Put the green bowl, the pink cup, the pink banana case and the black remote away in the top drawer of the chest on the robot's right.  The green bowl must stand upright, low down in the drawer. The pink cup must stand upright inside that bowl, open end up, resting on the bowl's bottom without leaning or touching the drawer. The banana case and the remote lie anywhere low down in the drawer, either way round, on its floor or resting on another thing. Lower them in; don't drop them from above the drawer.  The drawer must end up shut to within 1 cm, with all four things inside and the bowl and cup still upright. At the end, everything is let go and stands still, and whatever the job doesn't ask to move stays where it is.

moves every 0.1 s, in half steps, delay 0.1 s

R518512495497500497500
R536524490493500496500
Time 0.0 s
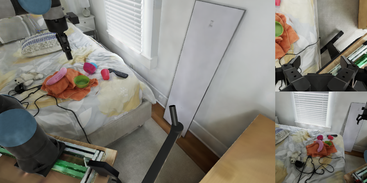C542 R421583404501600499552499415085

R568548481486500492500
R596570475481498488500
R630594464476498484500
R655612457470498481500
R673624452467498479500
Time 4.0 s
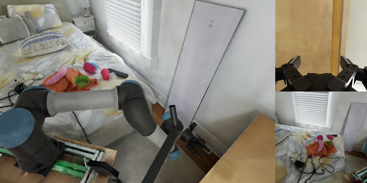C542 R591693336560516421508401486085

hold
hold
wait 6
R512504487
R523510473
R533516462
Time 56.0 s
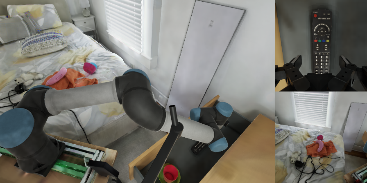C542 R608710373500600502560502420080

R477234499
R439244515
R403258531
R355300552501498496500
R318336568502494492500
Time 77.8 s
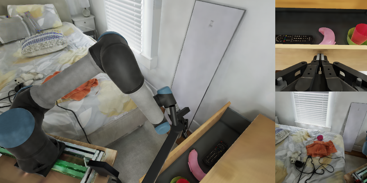C542 R572691362543571444420501440001

R608512353
R604512356
R593512372
R581510385
R563510409
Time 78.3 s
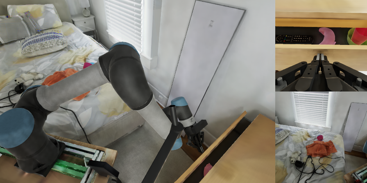C542 R587692341543571444420500440001

R549510427
R538510443
R531510453
R523510467
R513510477
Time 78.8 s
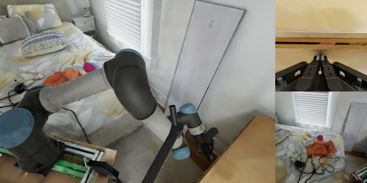C542 R595692331543571444420501440001

R507510485
R503508490
R500508494
R499508496
R499508496
R499508498
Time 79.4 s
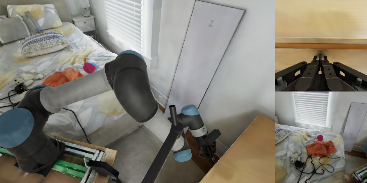C542 R597692329543571444420501440001

R499506498
R498504499
hold
hold
hold
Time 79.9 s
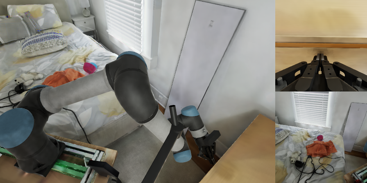C542 R596693328542571444420500440001

R489486515500498500540
R478472531500498500540
R459446559500500500540
R444422581500500500540
R433406597500500500540
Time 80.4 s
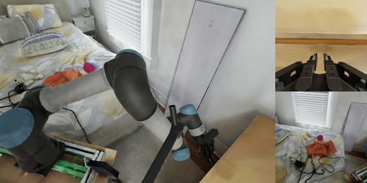C542 R594692331542571444420500440022

R426398605500500500540
R433406595501500498540
R441418582501500498540
R459438559501500498530
R476458539501498498516
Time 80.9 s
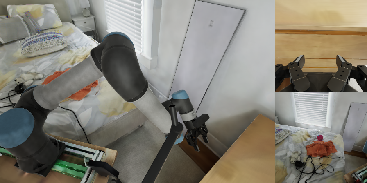C542 R584680345542571443420499440074

R487472523501498498505
R495480515
R499484510
R500486506
R501488504
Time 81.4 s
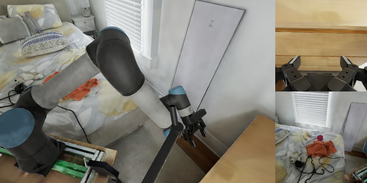C542 R581677348542571444420500440085

R501492502
R501494502
hold
hold
hold
